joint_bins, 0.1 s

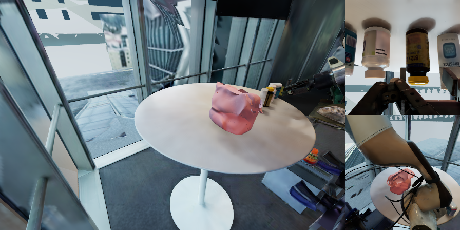R joints -9 30 -31 -128 108 124 -144, 550 -271 101, 79 27 -55, -32 95 0, 56. Camera 270 570 382, 74 -44 -51, -52 -85 -4

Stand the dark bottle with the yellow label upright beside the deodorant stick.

128 126 127 127 124 129 130 161
